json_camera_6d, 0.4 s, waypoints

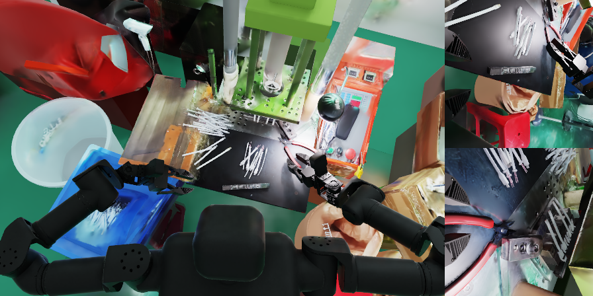R 280 45 1193, -41 -44 80, 86 -48 18, 35. L -115 126 1074, 83 21 52, 0 93 -37, 36. Camera 1146, -2 -37 -93
{"right": {"position": [0.280, 0.045, 1.193], "rotation": [-0.306, -0.762, -0.570, 0.859, -0.479, 0.179], "gripper": 0.035}, "left": {"position": [-0.115, 0.126, 1.074], "rotation": [0.561, -0.304, -0.770, -0.004, 0.929, -0.370], "gripper": 0.036}}

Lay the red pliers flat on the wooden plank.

{"right": {"position": [0.279, 0.048, 1.201], "rotation": [-0.307, -0.761, -0.572, 0.859, -0.480, 0.178], "gripper": 0.036}, "left": {"position": [-0.114, 0.126, 1.074], "rotation": [0.561, -0.304, -0.770, -0.005, 0.929, -0.370], "gripper": 0.037}}
